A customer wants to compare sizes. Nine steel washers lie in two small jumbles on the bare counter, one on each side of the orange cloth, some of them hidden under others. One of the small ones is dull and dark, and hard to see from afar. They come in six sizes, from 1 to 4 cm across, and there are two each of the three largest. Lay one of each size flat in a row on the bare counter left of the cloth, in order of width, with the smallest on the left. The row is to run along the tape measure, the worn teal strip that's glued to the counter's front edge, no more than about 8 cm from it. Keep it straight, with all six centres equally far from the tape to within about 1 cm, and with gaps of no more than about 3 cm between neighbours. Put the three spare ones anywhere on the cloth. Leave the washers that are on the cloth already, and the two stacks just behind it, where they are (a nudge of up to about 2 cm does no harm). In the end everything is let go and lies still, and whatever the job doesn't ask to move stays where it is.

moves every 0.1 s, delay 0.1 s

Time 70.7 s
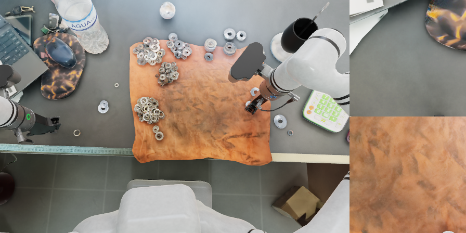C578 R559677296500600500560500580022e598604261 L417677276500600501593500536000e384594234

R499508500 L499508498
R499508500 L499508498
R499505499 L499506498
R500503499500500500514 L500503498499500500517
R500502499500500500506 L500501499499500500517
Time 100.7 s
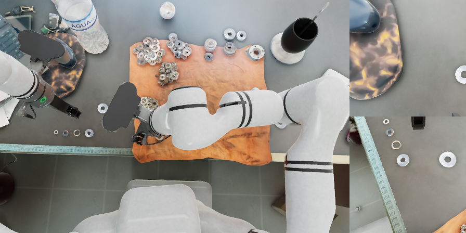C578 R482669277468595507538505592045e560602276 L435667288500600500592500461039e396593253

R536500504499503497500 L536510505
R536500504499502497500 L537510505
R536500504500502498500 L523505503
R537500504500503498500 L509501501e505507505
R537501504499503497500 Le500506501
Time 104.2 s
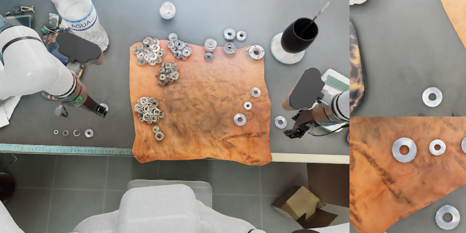C578 R586671280499600500555501583045e615599236 L447670289500600500591500459039e404596261

R509500501
R509499501
R506499501
R503499500
hold
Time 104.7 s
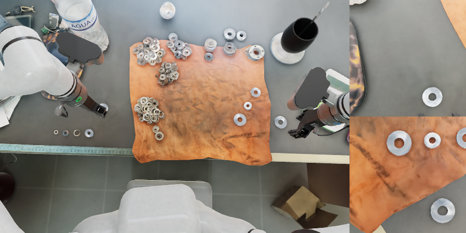C578 R589671280499600500555501583045e615599236 L447670289500600500591500459039e404597262

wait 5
R493506505 L502507505
R487511509 L504512510
R485512509 L505513510
R488510507 L504511507
R491509505 L503509505
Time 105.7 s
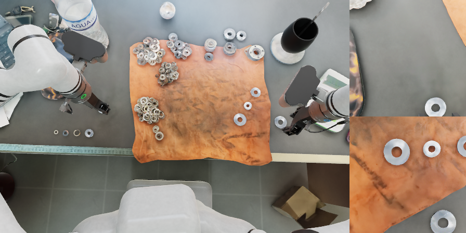C578 R585675283500600500556500583045e614602239 L449675293500600500591500459039e406599263

R492508505 L502507504
R494507504 L502506503
R495504503 L501504502
R498505501 L500505500
R499507501 L500506500
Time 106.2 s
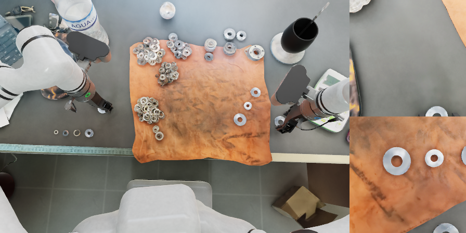C578 R583677285500600500555500583045e613604241 L449678294500600500591500459039e407601264

R499508499 L500507500
R499507499 L501506500
R500504499 L500503499
hold
hold
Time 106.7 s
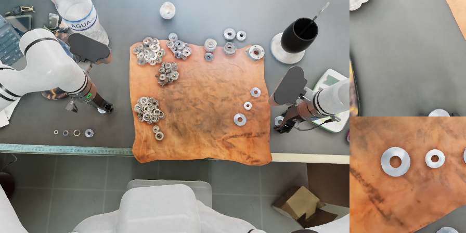C578 R583680285500600500555500583045e613605241 L449680294500600500591500459039e407602264

hold
R500502500500501500494 L500501499500500500493
R500502500500501500494 L500502499500500500493
R500502500500500499487 L500502500500500500487
R500502501500500499490 L498502500500500500490
R501501501500500500493 L498501500500499500494
R501501502500501500494 L498501500500499501495
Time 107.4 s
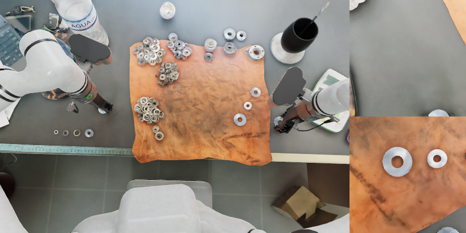C578 R582680284500600500555500583037e613605241 L450680294501600500591499459029e406602264

R501501502500501500494 L498501500500500501495
R501501501500501500504 L498501500500500501505
R501498500 L498498500
R500495500 L498495500
R500486500 L499486501
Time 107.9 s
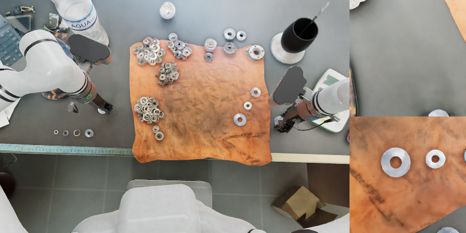C578 R583680284500600500556501583036e612605242 L449680294500600500591500459029e407602264

R500477501 L500477502
R501483502 L500484502
R500493501 L500494502
R500498500
hold
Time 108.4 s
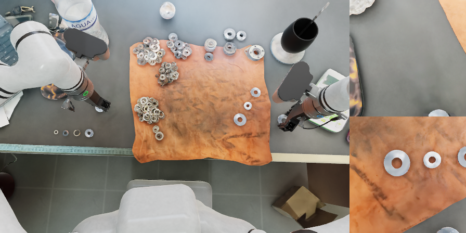C578 R583674284500600499556501583036e612602242 L449674294500600500591500459029e406599263

hold
R500499500501500500506 L502500487
L503501473
R486498498500499500500 L504502466
R471496497500497500500 L503502466
R463496496500495501500 L503504470
R464496496501495501500 L503506475
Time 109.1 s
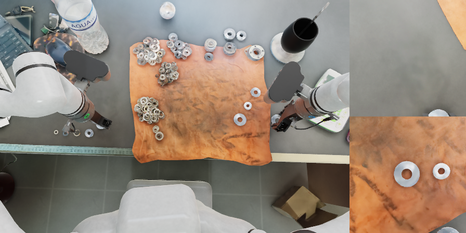C578 R574673284499600500555500584036e609602246 L451675279500600500592500460029e403599261

R464495496501495501500 L502510486
R464495496500495501500 L501513495
R464496496500496501500 L500511499
R463497495500496501500 L501506499
R464497495501495501500 L501502499500501499514
